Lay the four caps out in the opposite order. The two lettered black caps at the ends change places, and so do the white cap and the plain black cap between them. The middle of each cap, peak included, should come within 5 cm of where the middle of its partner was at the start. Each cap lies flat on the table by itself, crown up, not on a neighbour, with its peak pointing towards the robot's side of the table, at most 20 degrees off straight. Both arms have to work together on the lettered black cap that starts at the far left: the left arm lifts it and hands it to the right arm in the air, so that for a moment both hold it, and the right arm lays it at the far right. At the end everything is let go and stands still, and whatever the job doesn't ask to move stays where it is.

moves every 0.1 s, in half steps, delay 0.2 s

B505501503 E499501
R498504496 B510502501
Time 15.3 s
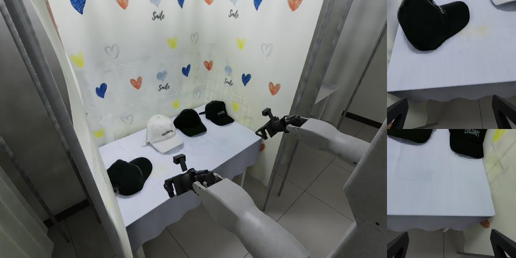C535 R594661483460560569577482561089e679631359 L479663392445563555578516560089e578631279 E500544

R500504497 B515503500
B518504500
B519504500
R500502497 B519505500
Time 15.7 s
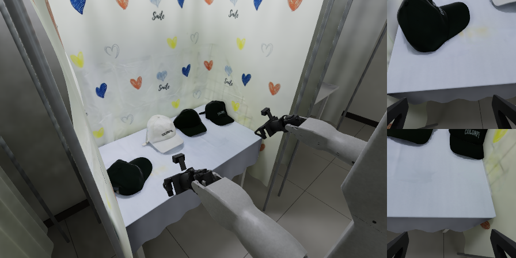C535 R592661485460560569577482561089e678631360 L477663394445563555578516560089e577631280 E500544

B519505499
B520505499
B520505500
B520505500
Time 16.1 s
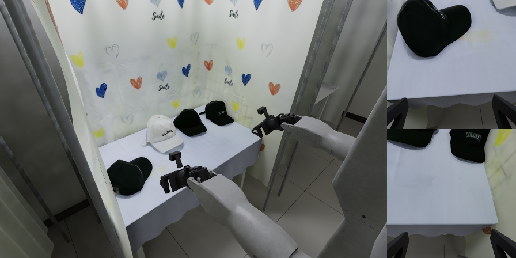C535 R589661488460560569577482561089e674631364 L474663397445563555578516560089e573631283 E500544

B520505500
B519505500
B519504500
B519504499
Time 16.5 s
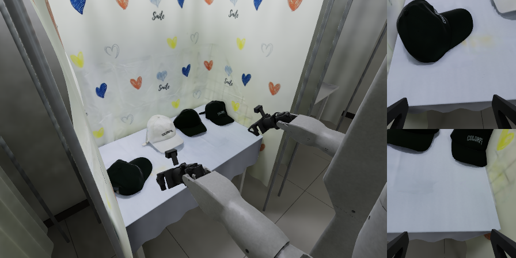C535 R585661492460560569577482561089e671631367 L470663400445563555578516560089e569631287 E500544

B519504500
B520505500
B520505500
B520505499
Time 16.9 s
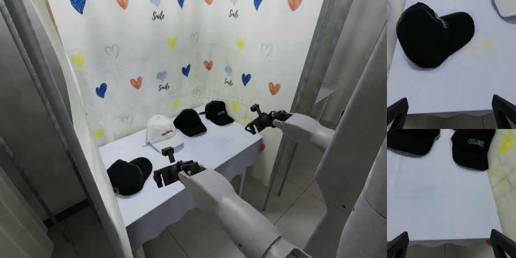C535 R581661495460560569577482561089e667631371 L466663404445563555578516560089e566631290 E500544

B520505499
B519505499
B519505500
B519505500
